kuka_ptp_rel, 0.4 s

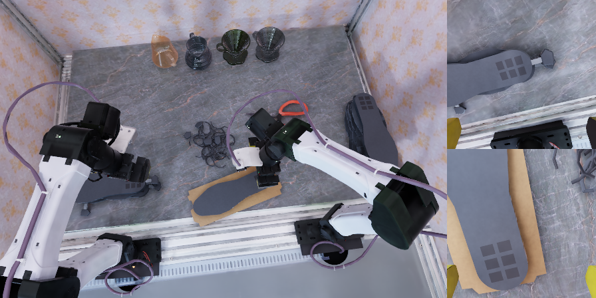R joints 36 85 57 -53 -12 -56, 203 -111 91, -1 25 -97, 100 5 0, 92. L joints -12 75 73 -84 -2 2, 209 253 197, 8 1 -100, -29 -96 -3, 92. Camera -4 3 878, 33 -2 -94, -11 -99 -2

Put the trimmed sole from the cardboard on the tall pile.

R: PTP_REL {A1 7.81, A2 2.00, A3 3.06, A4 -2.77, A5 3.93, A6 1.94}
R: GRIP(93.0)
L: PTP_REL {A1 12.05, A2 -0.58, A3 3.19, A4 -2.05, A5 0.76, A6 5.12}
L: GRIP(92.6)
